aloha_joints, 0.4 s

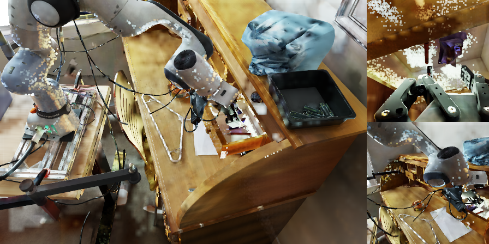R joints -7 22 3 -115 41 170 -44, 723 -84 222, 58 9 -81, -4 100 8, 48. Camera 552 -757 1001, -3 64 -77, 100 4 0
[-0.127, 0.377, 0.045, -2.008, 0.716, 2.965, -0.764, 0.56]

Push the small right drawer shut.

[-0.229, 0.066, 0.036, -2.262, 0.766, 2.806, -1.055, 0.57]
